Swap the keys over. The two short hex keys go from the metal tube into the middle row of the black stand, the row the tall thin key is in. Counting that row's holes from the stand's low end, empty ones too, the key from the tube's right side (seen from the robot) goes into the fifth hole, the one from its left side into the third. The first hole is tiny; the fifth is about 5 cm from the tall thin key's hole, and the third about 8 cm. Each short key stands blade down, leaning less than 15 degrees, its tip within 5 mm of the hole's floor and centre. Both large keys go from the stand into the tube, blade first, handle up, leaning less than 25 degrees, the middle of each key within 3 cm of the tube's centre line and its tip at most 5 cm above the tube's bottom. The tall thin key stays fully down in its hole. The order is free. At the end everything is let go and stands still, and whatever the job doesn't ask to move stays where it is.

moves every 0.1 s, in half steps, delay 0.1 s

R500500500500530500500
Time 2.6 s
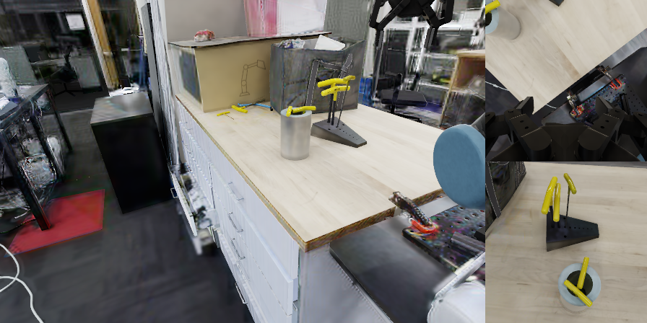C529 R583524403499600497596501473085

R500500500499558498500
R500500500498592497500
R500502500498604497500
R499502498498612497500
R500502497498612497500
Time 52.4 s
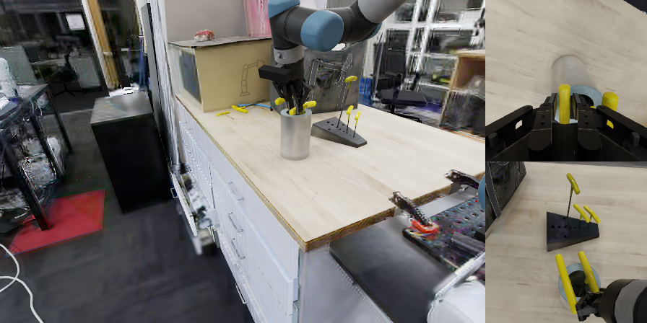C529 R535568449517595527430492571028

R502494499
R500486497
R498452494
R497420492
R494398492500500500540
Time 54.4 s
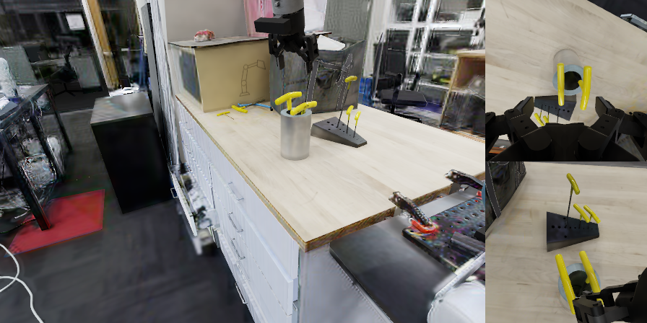C529 R533540446517595527430492571085

hold
hold
hold
hold
hold
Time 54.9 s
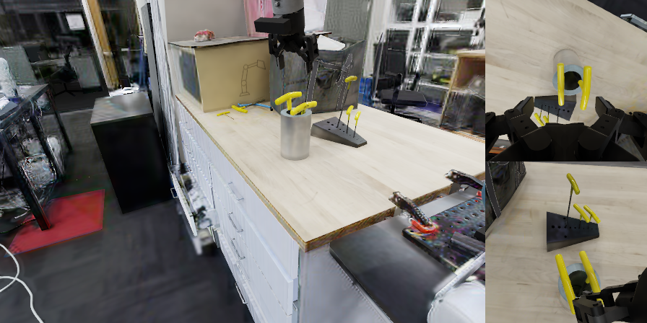C529 R533540446517595527430492571085

done
